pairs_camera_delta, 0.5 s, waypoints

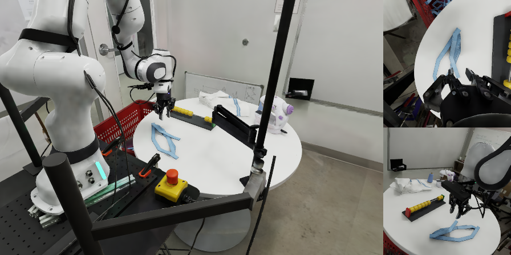R -139 -55 1157, -2 85 52, 74 -34 58, 43. Camera 687, 0 -84 -54

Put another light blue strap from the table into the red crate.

position x=-53 y=+91 z=-31 rotation rx=+1.1 ry=+10.9 rz=+5.5 grip=-1
